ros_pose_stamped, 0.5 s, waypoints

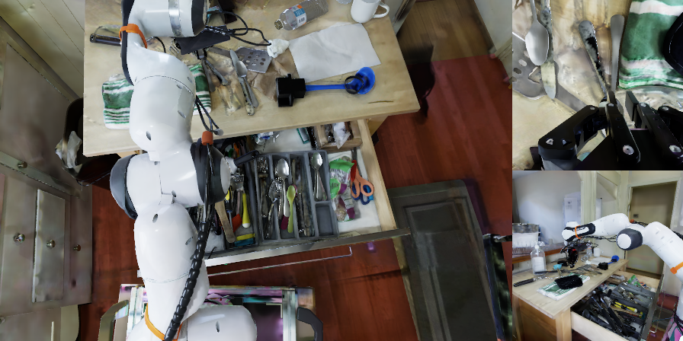R 781 58 68, 4 0 -100, -35 94 -1, 19. Camera 123 -124 933, 31 0 -95, 2 -100 0
pose: {position: {x: 0.7808, y: 0.0584, z: 0.0679}, orientation: {x: -0.179, y: 0.984, z: -0.001, w: 0.018}}
gripper: {position: 0.0192}

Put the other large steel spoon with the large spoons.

pose: {position: {x: 0.7910, y: 0.0604, z: 0.0260}, orientation: {x: -0.166, y: 0.985, z: -0.004, w: 0.040}}
gripper: {position: 0.0194}
